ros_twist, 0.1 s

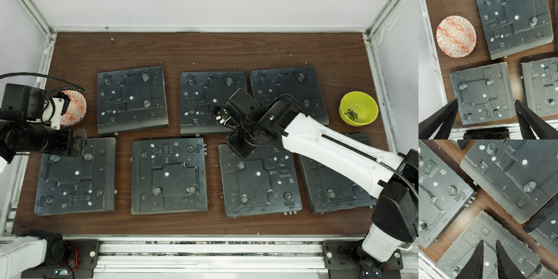R 286 -70 104, 19 23 -95, 74 -68 -1, 17. L 265 362 162, 32 -4 -95, -13 -99 0, 88. Camera -1 6 861, 36 0 -93, 0 -100 0

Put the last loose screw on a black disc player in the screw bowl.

right_twist: {linear: {x: -0.043, y: 0.132, z: -0.002}, angular: {x: 0.02, y: -0.01, z: 0.22}}
right_gripper: {position: 0.018}
left_twist: {linear: {x: 0.000, y: 0.000, z: 0.000}, angular: {x: 0.00, y: 0.00, z: 0.00}}
left_gripper: {position: 0.088}
